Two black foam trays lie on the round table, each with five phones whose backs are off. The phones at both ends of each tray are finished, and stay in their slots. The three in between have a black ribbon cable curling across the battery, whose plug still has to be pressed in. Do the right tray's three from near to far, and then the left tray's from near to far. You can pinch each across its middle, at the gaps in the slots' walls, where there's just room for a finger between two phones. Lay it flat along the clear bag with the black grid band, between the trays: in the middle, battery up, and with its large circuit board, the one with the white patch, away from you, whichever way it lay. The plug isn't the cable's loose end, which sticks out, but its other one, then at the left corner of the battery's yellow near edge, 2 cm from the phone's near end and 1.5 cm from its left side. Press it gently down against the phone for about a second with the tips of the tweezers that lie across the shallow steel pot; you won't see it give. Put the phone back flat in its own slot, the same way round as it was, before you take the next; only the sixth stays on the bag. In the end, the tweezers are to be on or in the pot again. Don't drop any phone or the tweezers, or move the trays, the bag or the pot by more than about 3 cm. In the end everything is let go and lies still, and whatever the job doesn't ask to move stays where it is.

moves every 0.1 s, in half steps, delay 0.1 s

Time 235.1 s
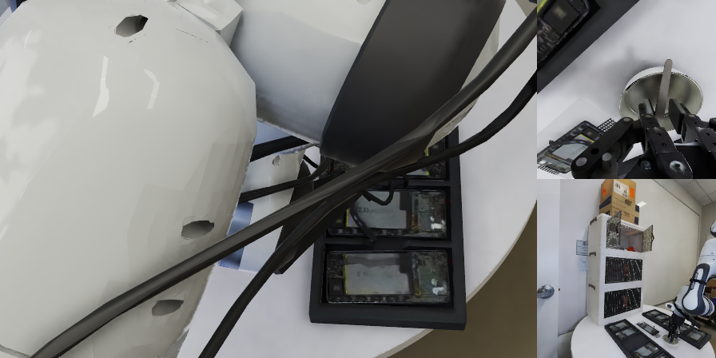C557 R463713370479595523429502429019e489557311

R500500500500500500486
R500500500500500500491
R500500500500502500491
R500500500500500500491
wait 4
R500484500
R500470500
R501442504497500497491
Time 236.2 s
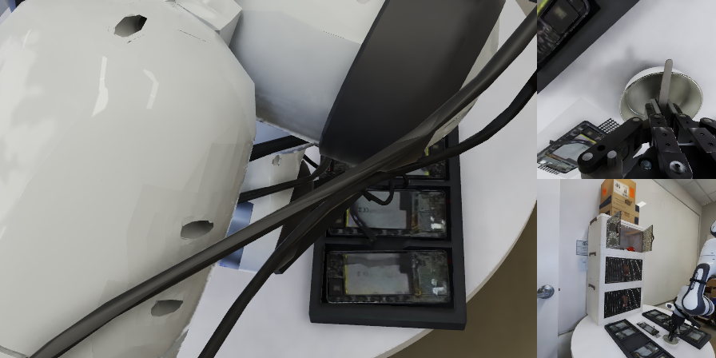C557 R463713370479595523429502429010e488556311

R501422506493502495491
R505426515482502485491
R508438525474504477491
R508460537466504469491
R508478554463502463491
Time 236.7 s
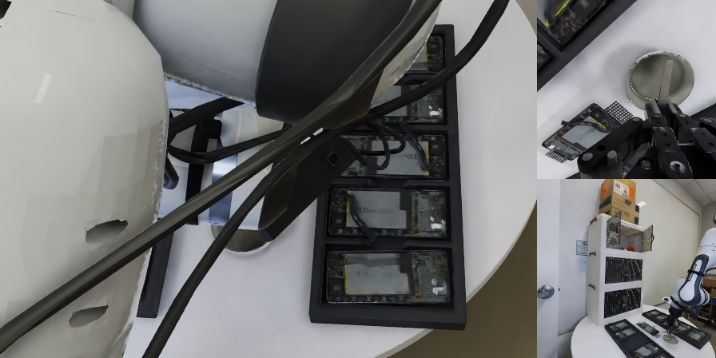C557 R463703372486598515430501429010e479547309

R508490566462502459491
R514500571462502457491
R521510569460504458491
R529518567459502456491
R536528568462502457491
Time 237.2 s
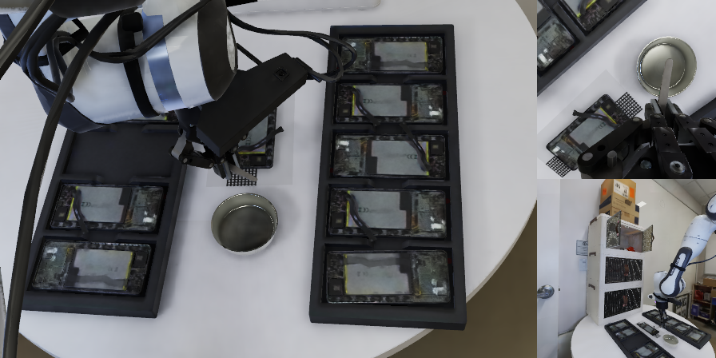C557 R461697381509599491430500428010e456544315

R539536565464502459491
R536542553475500469491
R535550546480500474491
R534552535483500479491
R535550529485500481491
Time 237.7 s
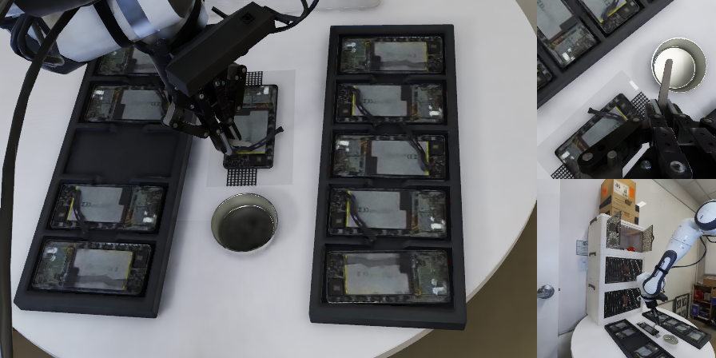C557 R462697389526593473430499428010e447553323

R532548524490500484491
R529548520493500487491
R526548515495500489491
R525542511496500491491
R526540508498500490491
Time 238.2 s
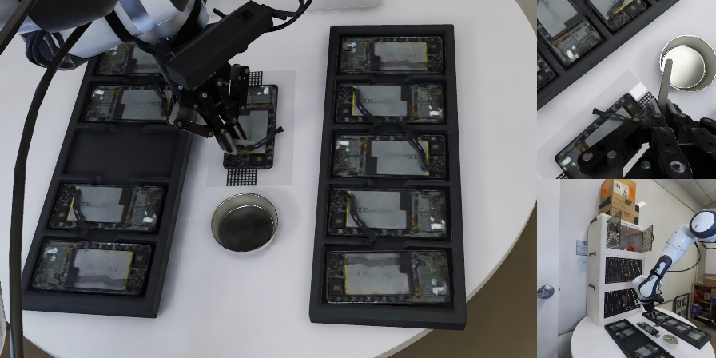C557 R463701391530590469430499429010e446560327

R526538508498500492491
R524534507498500492491
R524530507498500492491
R522528507498500492491
R522528507498500492491
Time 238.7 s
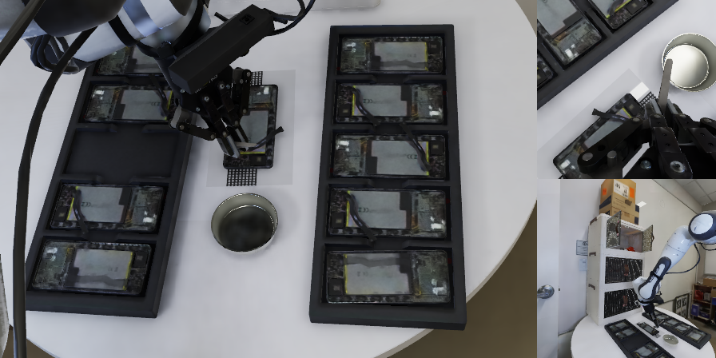C557 R463702391530590469430499429010e446561328

R522528507498500492491
R520526506499500494491
R513520503
R507510503
hold
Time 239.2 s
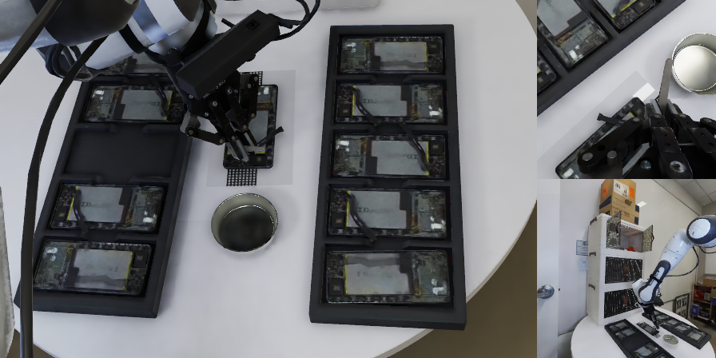C557 R466706392533589469430501429010e446565329

R500494502
R498492500
R498494498
R499494494
R499496494
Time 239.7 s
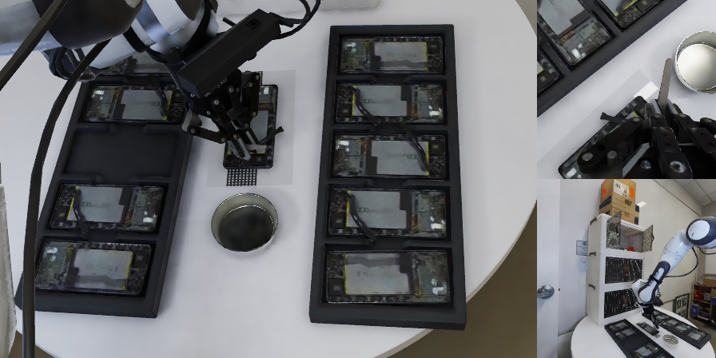C557 R466707393533589469430501429010e446566330

R499496494
R499496494
R499496494
R499496494
R499500496
R500502500
R500506500
R498510500
R497514497
R496518493
R497518495
R495516497
R496514501
R497514503
R497514503
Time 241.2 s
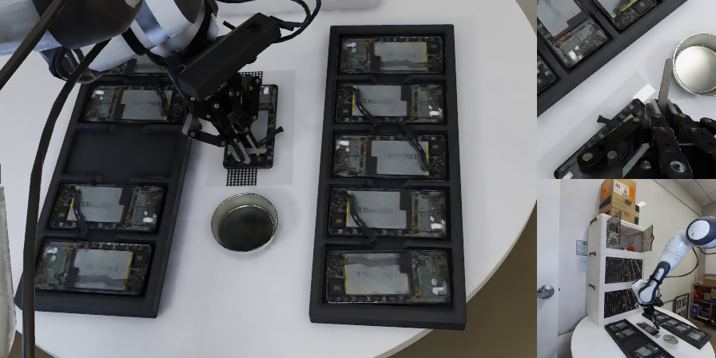C557 R466707392533589468430500429010e446566330

R497514503
R497514503
R497512505
R497510507
R497508507
R497508507
R497508507
R497508507
R497508507
R497508507
R497508507
R499508504
R499508504
R499508504
R499492504
R499478504
R498468500505500503491
R499456494505500505491
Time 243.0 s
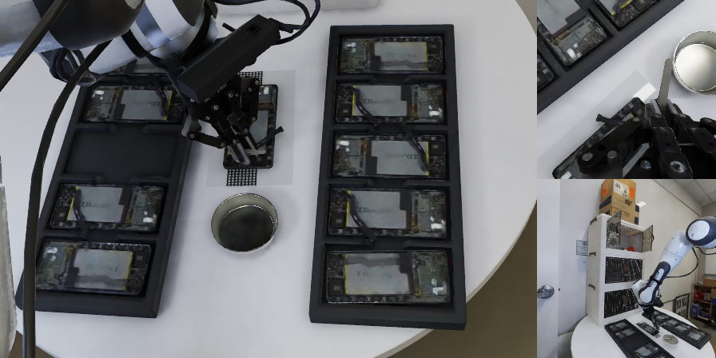C557 R466708392533589469430501429010e446565329

R498456474514500515491
R498458453520500524491
R497460433528502533491
R498462416531502538491
R496460409532500542491
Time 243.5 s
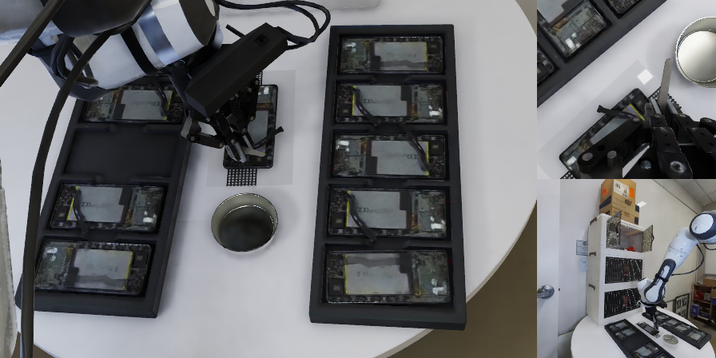C557 R464707392524596482430504429010e451559326

R493458405532498542491
R491458406534498542491
R492460410536498541491
R493462415533498538491
R497466421532496534491
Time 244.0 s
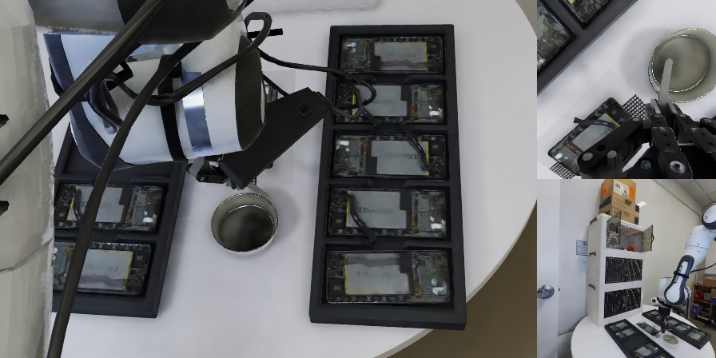C557 R463706381497600507428502430010e467550317

R500478434525496527491
R500492447519496520491
R500508463511496512491
R495520479508494507491
R493522487502494502491
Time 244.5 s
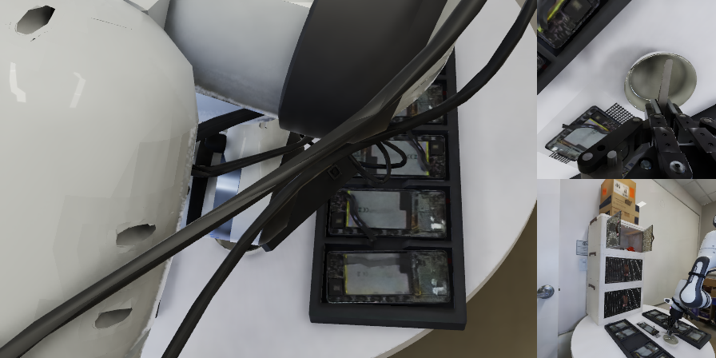C557 R463706372482596521427502431010e484550309

R496518493500494500491
R503514495500494498491
R508514498500494498491
R510516500499494496491
R512514499499494496491
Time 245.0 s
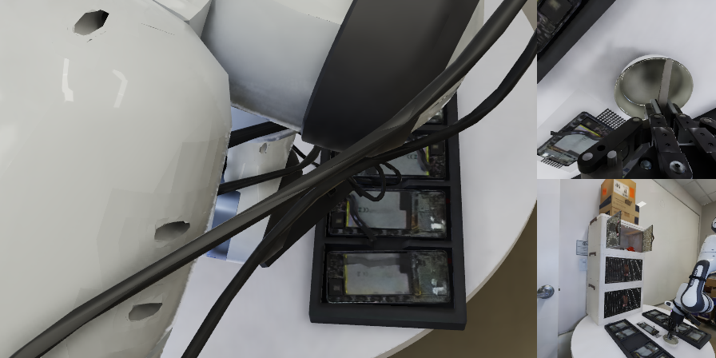C557 R460709371480595523427501432010e486554310

R514512499499494496491
R514512499499492496491
R516508498499492494491
R516504500499492494491
R516502498499494494491
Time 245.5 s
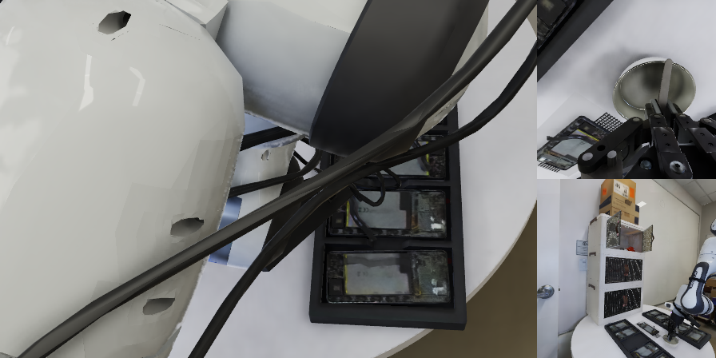C557 R460712371479595523427500432010e487556311

R514500499499494494491
R514500499499494494491
R514500499499494494491
R512498499499494496491
R510496498
R505496497
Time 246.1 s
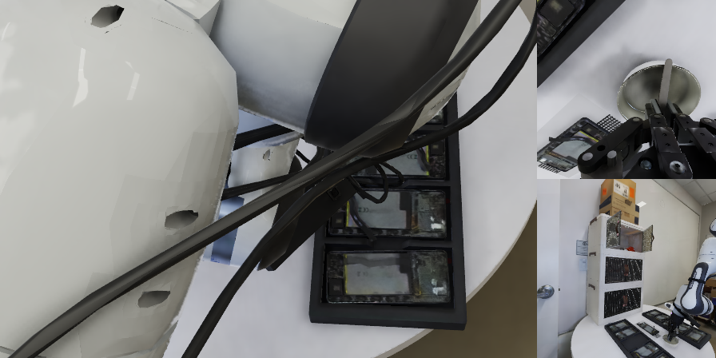C557 R462712371480595523428502430010e487556312

R503496495
R501496496
R501496496
R501496496
R501496496
R499496496
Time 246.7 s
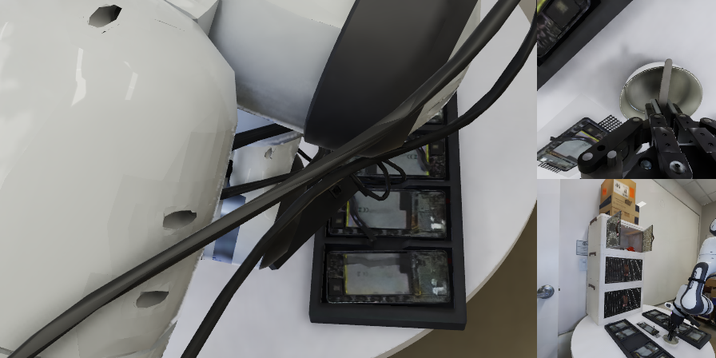C557 R462712371481595523429502429010e486556312

R499498496
hold
hold
hold
hold
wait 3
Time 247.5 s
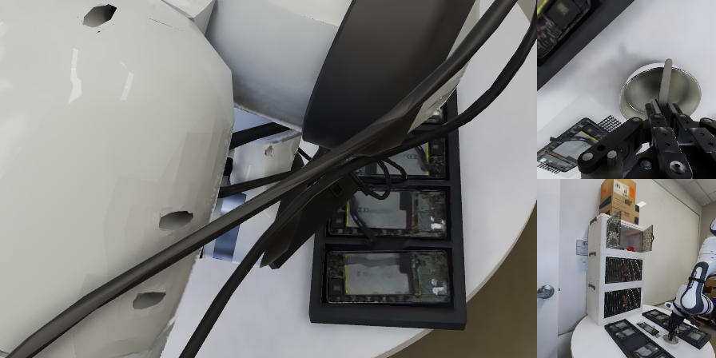C557 R462712370481596522429502429010e486555311

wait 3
R500502502
R500506502
R500508500
R500510500
R500510500
R500510500
R500510502500502500517
R500510502500502500517
R500510502500502500517
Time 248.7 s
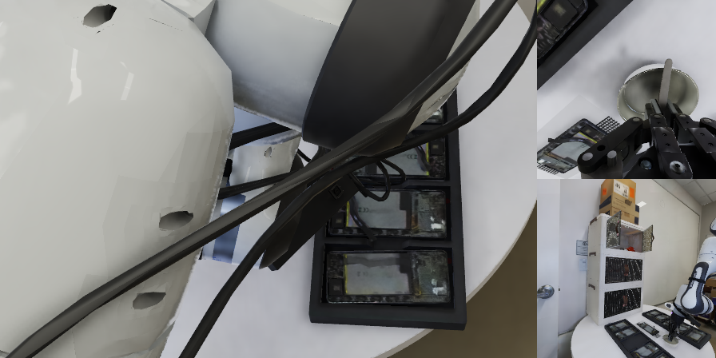C557 R462712370480596521429501429014e486555311

R498508502500500500508
R499508504
R499506506
R500504508
R500502508
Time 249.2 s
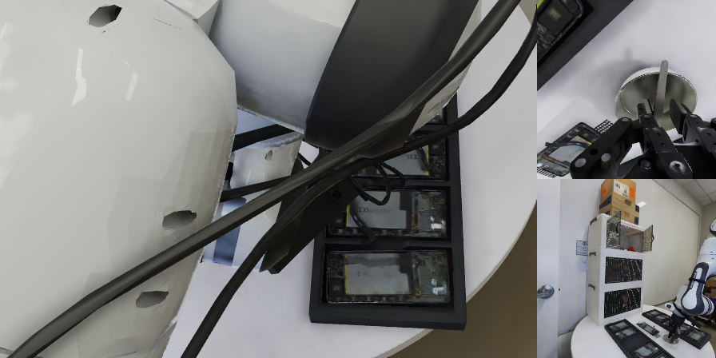C557 R462713369480596521429501429026e487556312

R500502508
R499500506
hold
R500484502
R502470500
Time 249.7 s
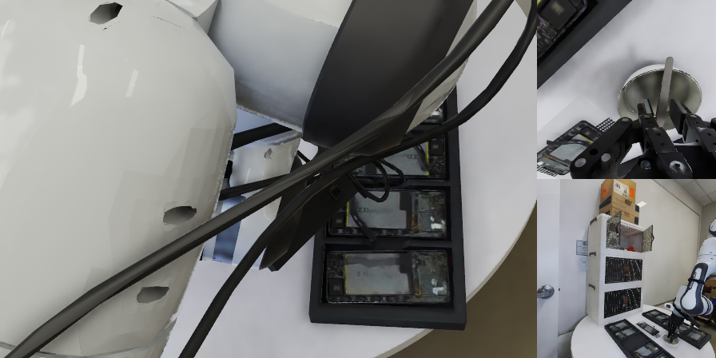C557 R462713370480596522430502429026e486556312

R500450502500504500500
R501430504500506498500
R502434518495516497540
R502444526491526496540
R503462542484536493540
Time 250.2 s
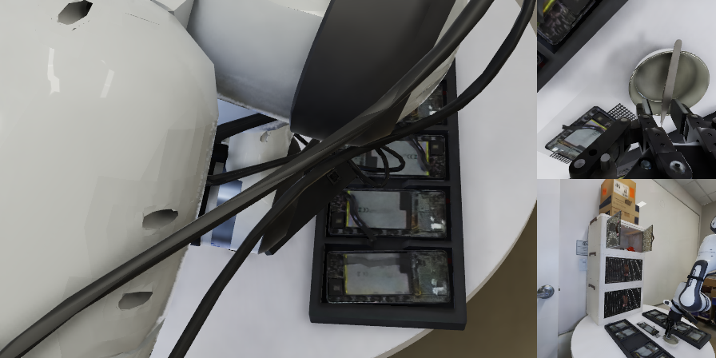C557 R463708375482595524426504433033e483553312

R503474559480544492540
R504484573479550490535
R504486583477552491526
R506490583478554493517
R510492584478554495508
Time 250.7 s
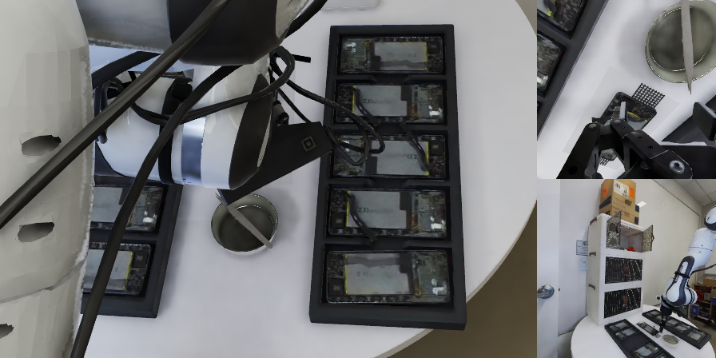C557 R463705388494598519410503456077e469550317

R514496583477556497500
R516502582477556497500
R515516579477554499500
R513528575478550501500
R509548559480542502500
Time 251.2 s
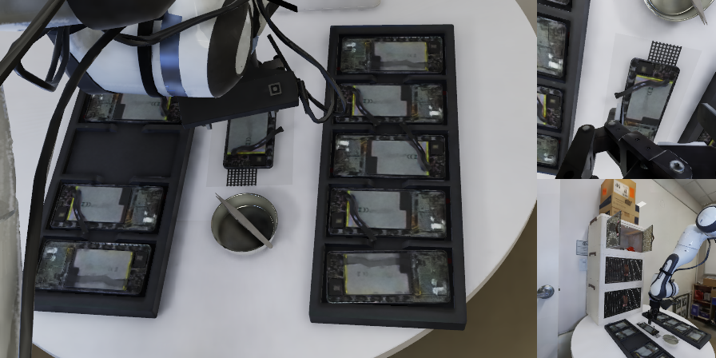C557 R464702405502600509401503488081e456554323

R510562543484532503500
R508564527489522505500
R507564513491516504500
R507556503491510504500
R503546497491508504500
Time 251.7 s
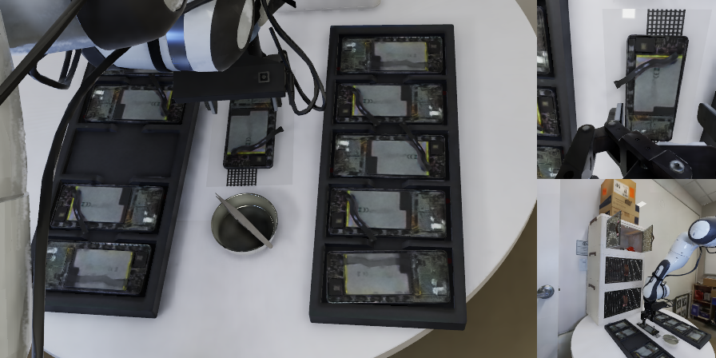C557 R465709413504600504400503503081e453564328

R503534495491506504500
R502528491493504506500
R502526489493504506500
R501526487493504506500
R501524487493504506500
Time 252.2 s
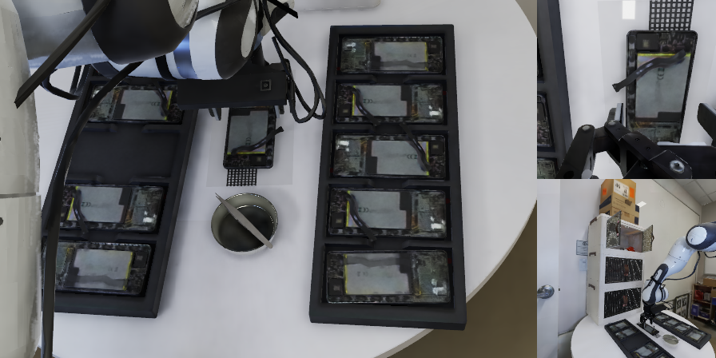C557 R465714414504600503400504504081e453569330

R501522487493504506500
R501520485493504506500
R501518485495504505500
R501514487495504505500
R501512487495504505500
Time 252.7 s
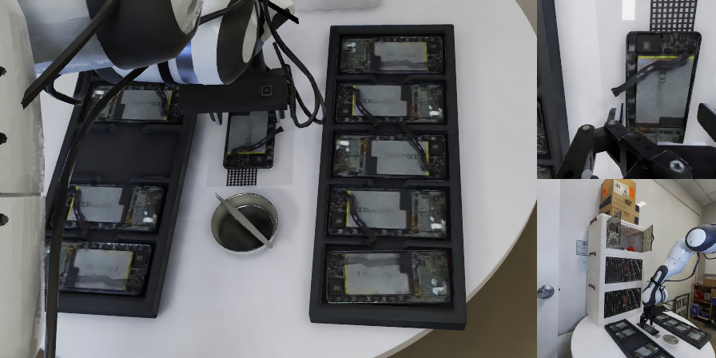C557 R465716414504600503400503505081e453571331

R502510489495504505500
R502508489495504505500
R502510489495504505500
R504508489495502503500
R504506491
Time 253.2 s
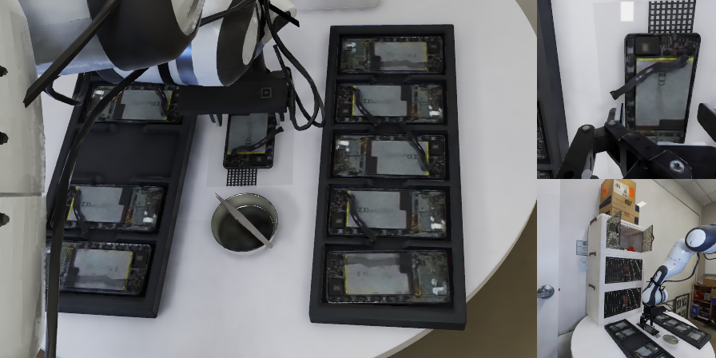C557 R465717413503600502400503506081e453571331

R503502495
hold
hold
hold
hold
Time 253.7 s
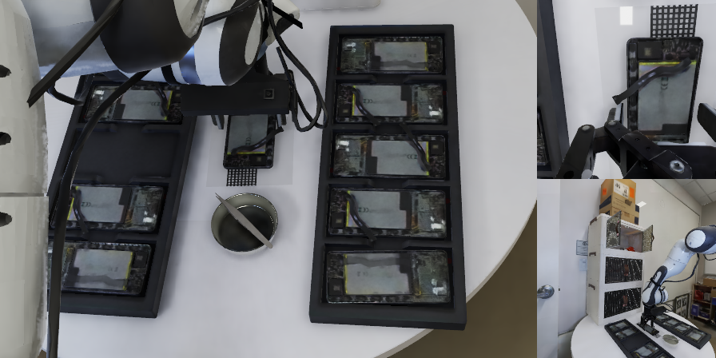C557 R465718413502600500400502506081e453572331

hold
hold
hold
R498500498500500502467
R498500498500500502467
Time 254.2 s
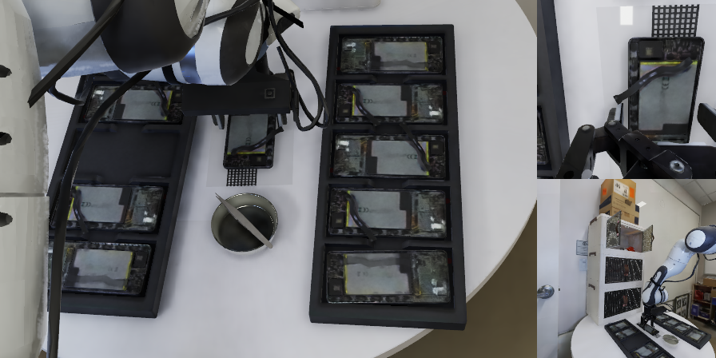C557 R465718413502600500400502506080e453572331

R498500498500500502469
R500500498500500500478
R500500498500500500478
R500500498500500500478
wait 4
R500486498
R500472498
R498440498
R495410497500498500490
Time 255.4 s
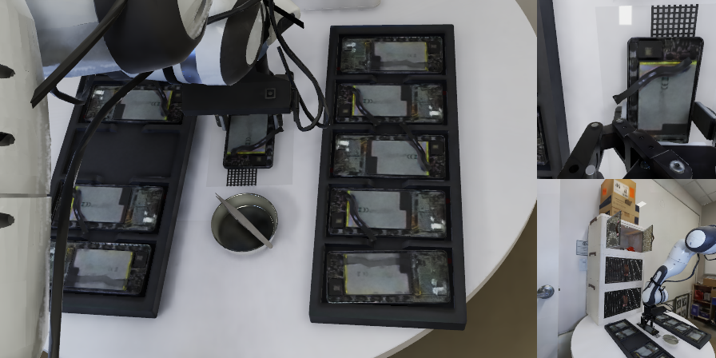C557 R465717413502600500400502506071e454571331

R486400491500488500490
R476404483498478500490
R463428473498464498490
R454454469498454498490
R449474466499448496490
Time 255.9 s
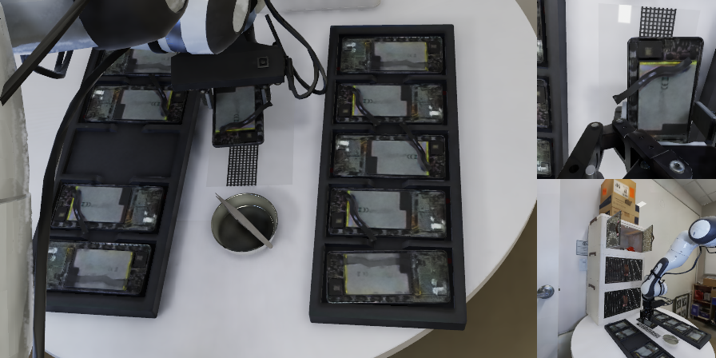C557 R461705414500600501400500495071e453563328

R447484467499446496490
R450484470501444496490
R452482476501444496490
R452480480503444495490
R453480482505444497490
